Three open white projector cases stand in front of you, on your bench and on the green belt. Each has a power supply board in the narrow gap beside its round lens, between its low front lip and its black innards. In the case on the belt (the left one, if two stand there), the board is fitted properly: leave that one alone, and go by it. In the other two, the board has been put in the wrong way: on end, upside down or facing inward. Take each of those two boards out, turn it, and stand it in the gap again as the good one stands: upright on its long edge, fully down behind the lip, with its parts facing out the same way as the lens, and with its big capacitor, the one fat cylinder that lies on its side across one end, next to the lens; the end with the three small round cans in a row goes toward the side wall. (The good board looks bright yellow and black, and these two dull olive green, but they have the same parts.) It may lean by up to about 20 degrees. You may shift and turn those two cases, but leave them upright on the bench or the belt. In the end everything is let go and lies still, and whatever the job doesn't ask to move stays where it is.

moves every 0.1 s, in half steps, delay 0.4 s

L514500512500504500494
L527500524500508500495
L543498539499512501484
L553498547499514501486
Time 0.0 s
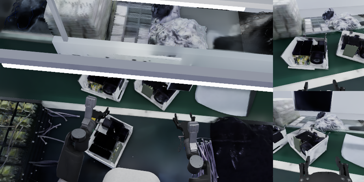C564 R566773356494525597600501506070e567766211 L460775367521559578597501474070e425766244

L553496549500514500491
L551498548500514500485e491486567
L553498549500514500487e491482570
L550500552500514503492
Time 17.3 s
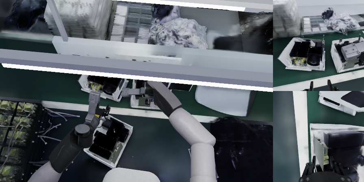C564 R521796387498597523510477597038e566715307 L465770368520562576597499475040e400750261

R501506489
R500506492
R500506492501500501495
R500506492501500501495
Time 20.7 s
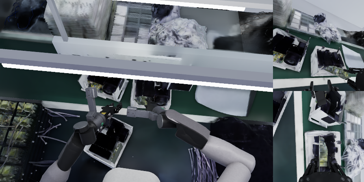C564 R519769371474571565513435575025e605722285 L483760365544557570587455481040e411759262

R506492489529496517490 L526486496494498481500
R508494490530496516490 L524486497495498483500
R505494488529496514490 L526486496495498483500
R508494490529496514490 L526486496495498483500
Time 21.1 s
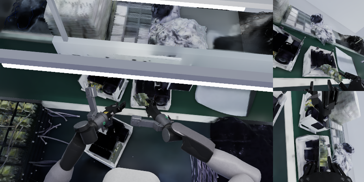C564 R519765369463550579519421559025e610729274 L488757364551553568581444483040e415761262

R505496490529496514490 L526486496494498481500
R506498492529496514490 L526486496494500481500
R503496492529496514490 L524488497495498483500
R503496492529496514490 L524486497495498483500
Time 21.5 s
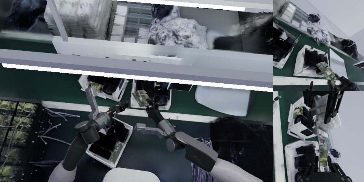C564 R519761368456524586528412539025e613733265 L494754364556549567574434487040e419763262

R500494492528496516490 L527486494495500483500
R502496493525496513490 L523488496495500483500
R499498496518496508490 L516492497496500487500
R500500497512498508490e485522495 L511494498498498491500
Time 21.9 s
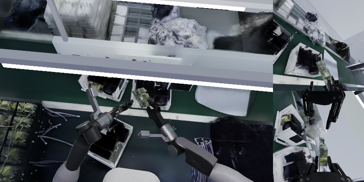C564 R520758367451498587537409518025e613737261 L499751363561544566565424490040e423764262

R500496497512498508490e485522495 L514492498498498491500
R501496499514498506490 L516492497498500491500
R501494499514498506490 L513494496498500491500
R500496500510500505490 L511494498498500491500
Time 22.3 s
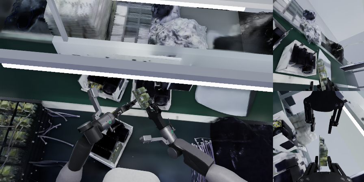C564 R520756365450479584544411504025e610741261 L502749362565539565557418492040e427766261

R499498499506500503490 L513496496498500491500
L507498499
hold
hold
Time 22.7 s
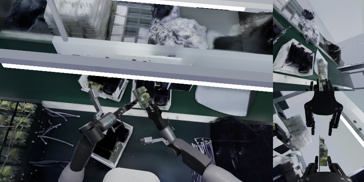C564 R520755365450469581549413496025e607744261 L505748362567537565553415494040e429766261

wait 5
L514506509
L525510518501498499500
L523506514
L518504511
L515504514
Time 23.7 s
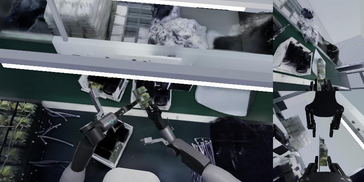C564 R520755365450467580550413495025e607745261 L506748362567535565550414495040e430767260

L515504514
L512502511
L511502509
L508500506
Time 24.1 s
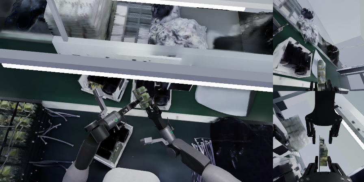C564 R520755365450467580550413495025e607745261 L510749365567535566550413495040e433767262

L508500506
L511502509
L510502508
L504498502500500500460
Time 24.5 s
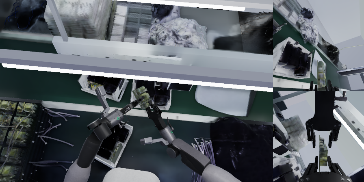C564 R520755365450467580550413495025e607745261 L512751367567535565550413495040e434767264

L501496501500500500460
L500498500500500500474
L500498500500500500476
L500498500500500500476
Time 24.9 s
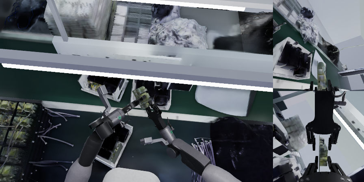C564 R520755365450467580550413495025e607745261 L514751368567535565550413495033e435767265

L500498500500500500476
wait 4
R501500501500500500514
R500500500500500500507
hold
hold
hold
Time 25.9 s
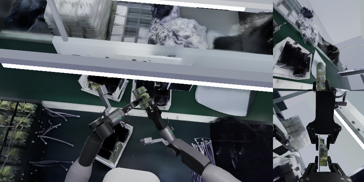C564 R520755365450467580550413495025e607745261 L514751368567535565550413495025e435767265

hold
R500502500500500500509
R500502500500500500509
R500502500500500500505
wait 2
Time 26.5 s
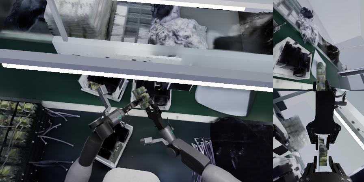C564 R520755365450467580550413495033e607745261 L514751368567535565550413495025e435767265

hold
R503502494
R506504489
R517514468
R528522450
R530532441497498497500 L501506501503504506490
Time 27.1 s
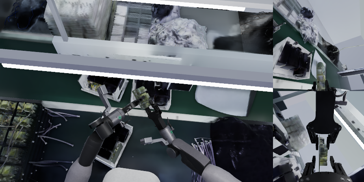C564 R520755365450467580550413495040e607745261 L514751368567535565550413495025e435767265

R529534436496498493500 L501510501505510512490
R519524456496498493500 L497512503504508510490
R500522467491494484500 L497516503505514514490
R483522467487490477500 L500524503509522522490
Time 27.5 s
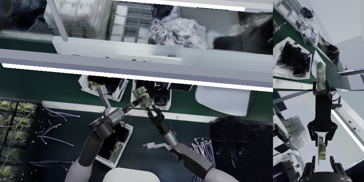C564 R523756359451466580550414494040e609744258 L514751368567535565550413495025e435767265

R478518466486488472500 L497526506511524527490
R473516470485486468500 L497528506511524527490
R473512473485486468495 L497526506511524527490
R473512473486488470495 L495528507510524529490
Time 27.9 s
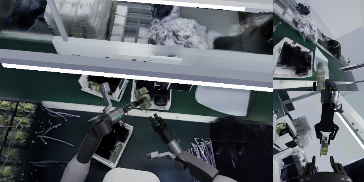C564 R525763349445475580542409501040e615738252 L515753368571538559557419485025e432765269

R470512473486488470495 L495526507510524526490
R470512473486486470500 L495526507510524526490
R470510473487486471500 L497528506511524527490e459452547
R472510474486488470500e503490503 L497526506511524527490e456444550
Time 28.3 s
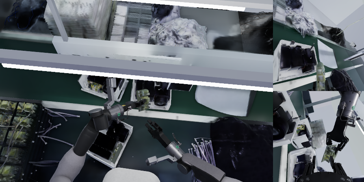C564 R519768342434500575519403516037e620731250 L515758368573548549567433467025e425760276

R470510473486488470500 L491530508511524530490
R469508474487486471500 L492526510511524527490
R466508474487486471494 L497524511510524526490e478440547
R466506477487486471494 L495526512511524527490e479432551
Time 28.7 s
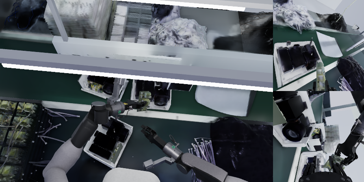C564 R514772337430521568498404527034e622727250 L516763368572556541569446451025e420754284

R464508475486486472494 L490526519513524529490
R464508475487486471500 L493526517511524527490
R463508474487486471500 L495524515511524527490
R462506475487486471500 L498524513511524527490e505430544
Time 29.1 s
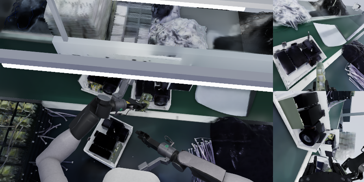C564 R507778330433549556469413539030e620727255 L516769369566568531566466433025e416742294

R463508474486486472500 L498522515513524526490e508426544
R463510477486486472500 L490522519514524528490
R463512477486486470494 L493524519511524527490
R463510477486486470494 L501524516511526527490
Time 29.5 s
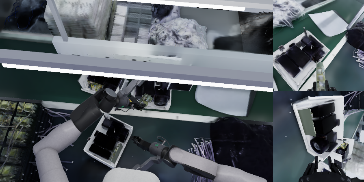C564 R502782324440567544449426544026e616729265 L515773371559577526558483421025e416733302

R463510477485484471495 L499522517513524526490
R464514475485486471500 L498522515513524526490
R467512478489486473500 L496522514511526527490e538448525
R468510480490488477500e426456561 L498520515511524525490e539452522
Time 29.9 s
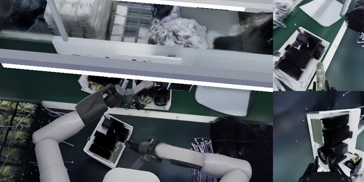C564 R495786317456586528428448546022e602731282 L515779374547586522541501409025e420719310

R481506490492494485500e454448547 L495510515509514516490
R494500505500496492500 L495514512508514517490
R497500503500498494500 L496518514509518519490
R497502497e485466519 L501514510508514515490
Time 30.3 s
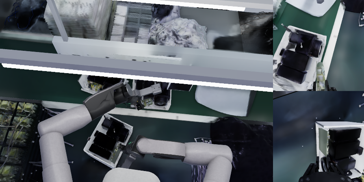C564 R490789312472595515416468543019e588730294 L516784375536591521524513404025e426711315

Re490456519 L498510510506510513490
R504498507 L498512510506512513490
R501498504 L498512510508514515490
Re494468511 L497510508506510513490
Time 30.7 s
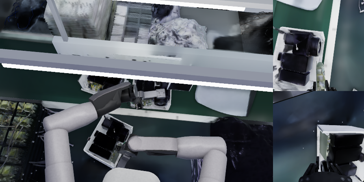C564 R487790310478597510412476541019e581723300 L515787377526594523508522403025e433705318

Re492458512 L500508508504510510490
R505496509 L498508510504510510490
L497504508504504507490
Re494482505 L498500504
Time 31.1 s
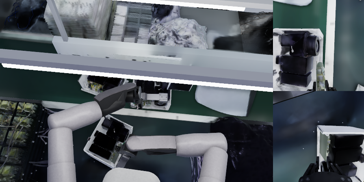C564 R486791310479597510412477541019e580717302 L515789379519595525497526404025e437703319

Re494482505 L497500506
L498500504
L498500504
L498500504
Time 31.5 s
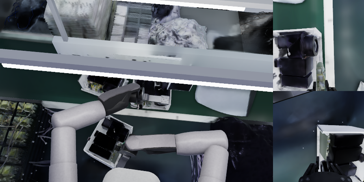C564 R487790311479597511412477541019e580714303 L515791379515595526490527404025e441702319

L498500504
hold
hold
hold
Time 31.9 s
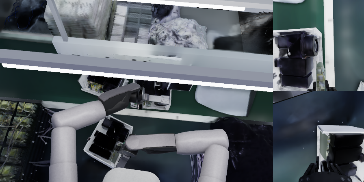C564 R487790311479597510412477541019e580712304 L515791379515595526490528404025e441701319

L502516511
L506534524
L505544520499498501490
L504540513
L504532510
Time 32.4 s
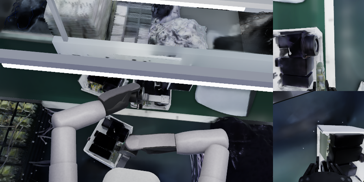C564 R487790310479597510412477541019e580711304 L515791380515595527490528405025e441702319

L502526509
L501522507497498500490
L501514501
L500512497
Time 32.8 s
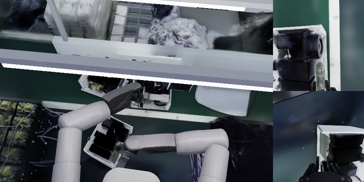C564 R487790310479597510412477541019e580711304 L516798385515595527491529405025e447706319

L500516497
L500518500
L500518500
L501516499
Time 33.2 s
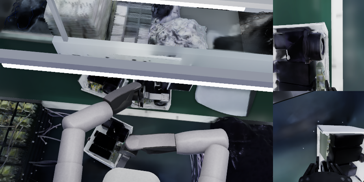C564 R487790310479597510412477541019e580711304 L517801387514595527492528404025e449708319

L500510497
L500504497
hold
hold
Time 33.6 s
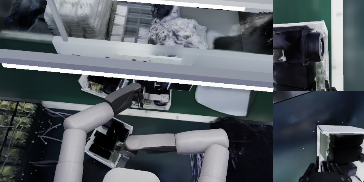C564 R487790310479597510412477541019e580711304 L517804387514595526492528404025e450710319

L500506497
L499510496
L500512497
L499512499
L500512500
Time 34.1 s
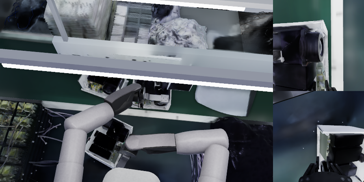C564 R487790310479597510412477541019e580711304 L517805387514595526492528404025e451711319

L500512500
L500510500
L500510500
L500510500
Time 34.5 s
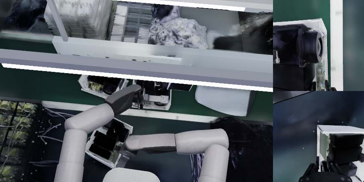C564 R487790310479597510412477541019e580711304 L517807386514595526492527404025e451712318

L500510497
L500500500
hold
hold
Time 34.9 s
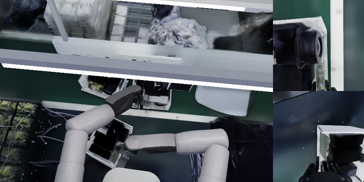C564 R487790310479597510412477541019e580711304 L517808387514595526492528404025e452713318

hold
R494516503499500499500 L500500497500500500514
R487532506 L499500496500500500505
R483548508 L499500496500500500509
R480556507e468510507 L496500498500500500505
R483548505e471504507 L496492496500500500505
R491536508 L496484496
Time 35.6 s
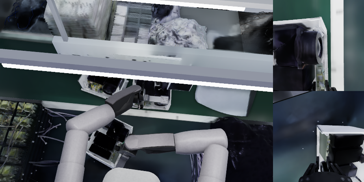C564 R486791311479597510412477541019e579712304 L517808387514595526492528404026e452713318

R496520504 L496468496
R499510499 L495454494
L497444497
L499446499
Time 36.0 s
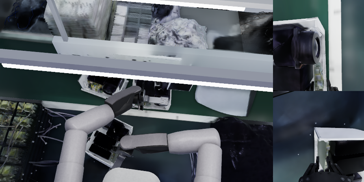C564 R482801313479597510412477541019e573714305 L517808385514596526491527404036e450712318

L500452500e480484502
L500462500e484490501
L503478500
Re496490504 L500482497
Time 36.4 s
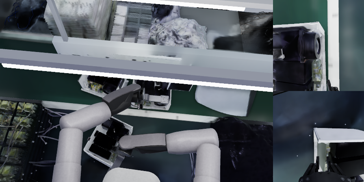C564 R482803313480597510412477541019e572715305 L516801384514596526491527404036e447708319

Re496490504 L497482494
R503498503 L499480493
L500482494
L499484496
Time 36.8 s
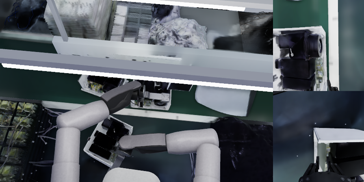C564 R482803312479597510412477541019e572715305 L516793384514595526491527404036e444705319

L499484496
L499484496
L500490497
L499496499
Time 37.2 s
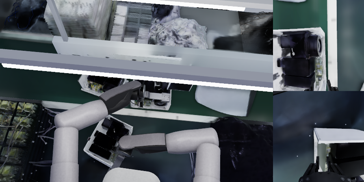C564 R482803313480597510412477541019e572714306 L516790382514595526491527404036e443703319

hold
hold
hold
R499502501
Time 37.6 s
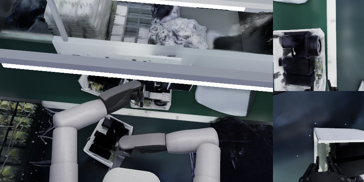C564 R482803313480597510412477541019e572714306 L516788381514595526491527404036e442702319

R497506503
R497510503
R496510498
R494510500
R494510500
R496512501
